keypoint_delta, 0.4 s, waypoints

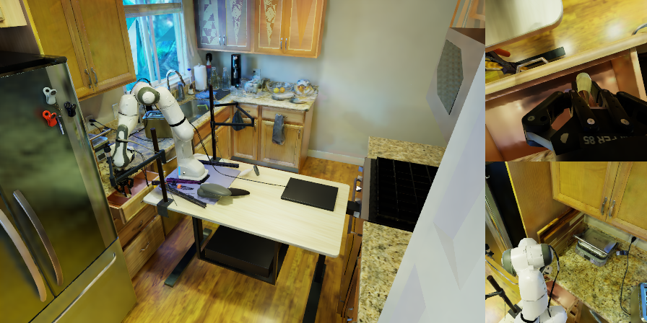R -750 1136 1535, 17 98 -13, -65 1 -76, 24. Camera 1090, 0 50 86, 100 0 0

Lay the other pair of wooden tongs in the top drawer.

R521547523433507519472505550
